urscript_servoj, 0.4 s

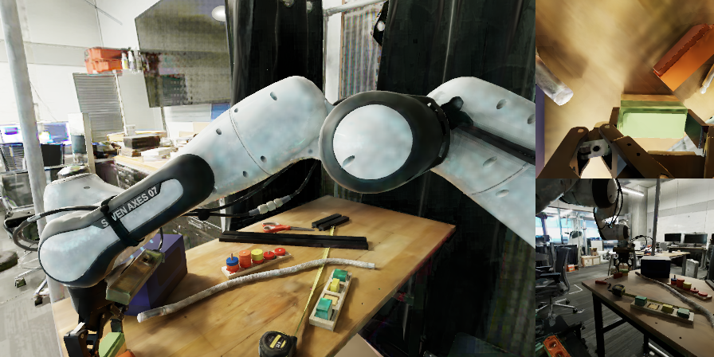R joints 22 51 14 -70 -12 120 -7, 645 395 29, -1 -1 -100, -69 72 0, 64. Camera 93 461 471, 71 -65 -25, -68 -73 -5
servoj([0.3850, 0.8984, 0.2442, -1.2193, -0.2046, 2.0894, -0.1232])
rq_move(51)

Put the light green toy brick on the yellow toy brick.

rq_move(8)
